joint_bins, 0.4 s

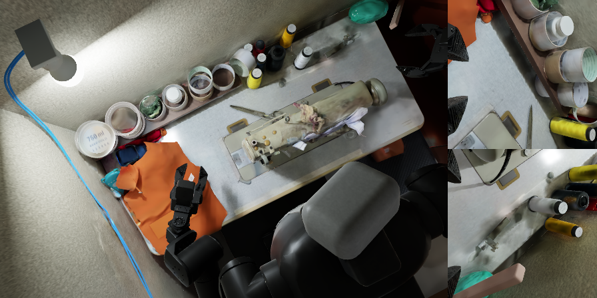R joints 17 -39 -45 -117 11 29 90, 362 -487 222, 50 36 -79, 75 -63 19, 92. L joints 34 19 16 -154 -12 60 -52, 324 236 146, 60 -42 -68, -60 -80 -4, 40. Camera 248 165 1269, 8 -4 -100, -44 -90 0

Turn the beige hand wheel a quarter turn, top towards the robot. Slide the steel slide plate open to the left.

155 103 124 103 118 137 130 255 135 146 103 138 125 111 132 0
